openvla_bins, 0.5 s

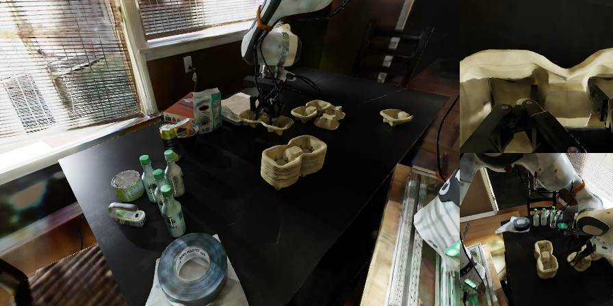R 136 -122 908, -8 90 43, -83 -30 47, 56. Camera 540, -4 -81 -58

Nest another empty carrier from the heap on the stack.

129 124 121 128 122 123 48
